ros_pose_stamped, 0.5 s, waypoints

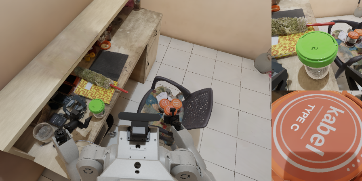R 448 -273 -116, 69 6 -72, 8 -100 0, 80. L 310 353 179, 82 -45 -36, -48 -88 0, 89. Camera -124 9 1206, 53 1 -85, 4 -100 1
right_pose: {position: {x: 0.4477, y: -0.2734, z: -0.1158}, orientation: {x: -0.927, y: -0.036, z: -0.372, w: 0.017}}
right_gripper: {position: 0.0801}
left_pose: {position: {x: 0.3096, y: 0.3528, z: 0.1794}, orientation: {x: 0.798, y: -0.205, z: 0.549, w: 0.139}}
left_gripper: {position: 0.0889}

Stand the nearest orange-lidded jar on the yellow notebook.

right_pose: {position: {x: 0.4565, y: -0.1476, z: 0.0391}, orientation: {x: -0.880, y: -0.179, z: -0.430, w: 0.092}}
right_gripper: {position: 0.0726}
left_pose: {position: {x: 0.3088, y: 0.3534, z: 0.1763}, orientation: {x: 0.800, y: -0.205, z: 0.546, w: 0.139}}
left_gripper: {position: 0.0900}
